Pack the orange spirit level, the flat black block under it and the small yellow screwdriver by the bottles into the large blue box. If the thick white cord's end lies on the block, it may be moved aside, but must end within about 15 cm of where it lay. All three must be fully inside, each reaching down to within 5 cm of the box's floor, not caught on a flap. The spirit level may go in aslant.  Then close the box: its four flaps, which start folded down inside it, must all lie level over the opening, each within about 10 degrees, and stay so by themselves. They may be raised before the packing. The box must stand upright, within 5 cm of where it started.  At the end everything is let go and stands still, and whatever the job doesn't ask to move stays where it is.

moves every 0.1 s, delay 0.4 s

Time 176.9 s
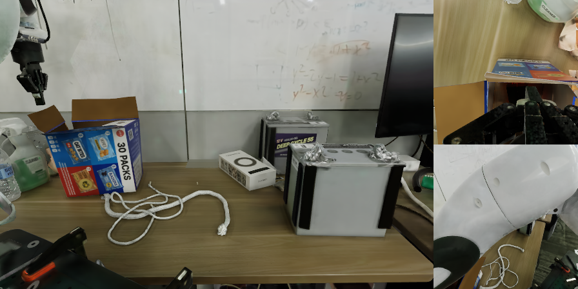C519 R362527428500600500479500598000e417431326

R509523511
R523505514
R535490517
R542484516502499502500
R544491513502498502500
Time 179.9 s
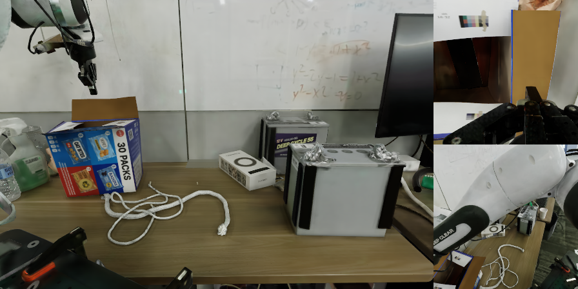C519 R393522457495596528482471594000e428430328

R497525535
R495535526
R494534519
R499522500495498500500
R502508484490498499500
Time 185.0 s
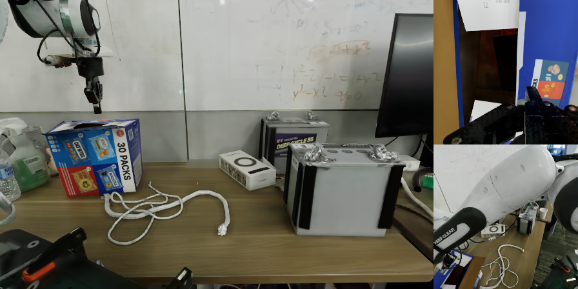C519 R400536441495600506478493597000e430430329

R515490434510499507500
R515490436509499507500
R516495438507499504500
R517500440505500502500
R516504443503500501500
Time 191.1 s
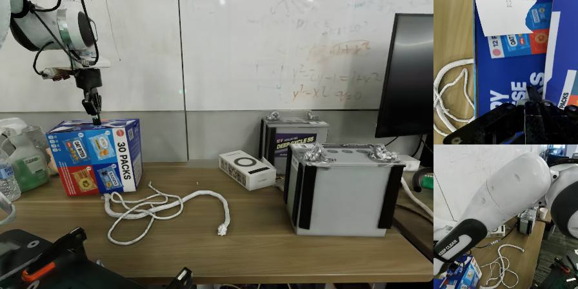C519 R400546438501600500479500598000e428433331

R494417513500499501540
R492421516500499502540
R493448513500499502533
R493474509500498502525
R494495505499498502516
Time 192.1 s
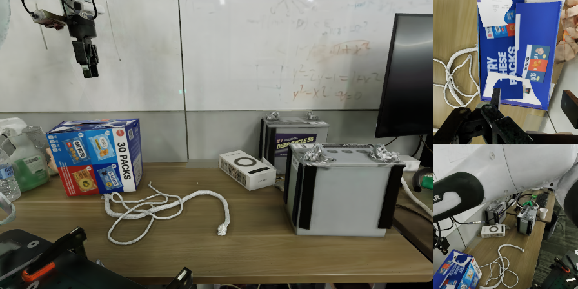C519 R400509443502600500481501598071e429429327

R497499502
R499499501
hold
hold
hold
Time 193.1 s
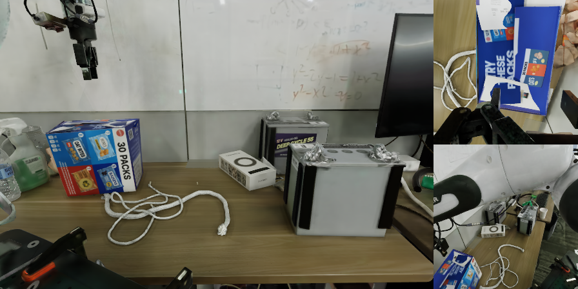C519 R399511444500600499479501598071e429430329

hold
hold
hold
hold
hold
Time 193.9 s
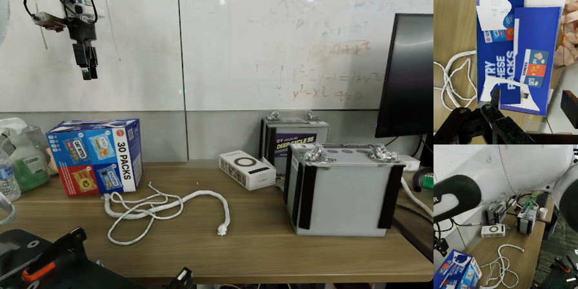C519 R399511444500600499479501598071e429430329

done
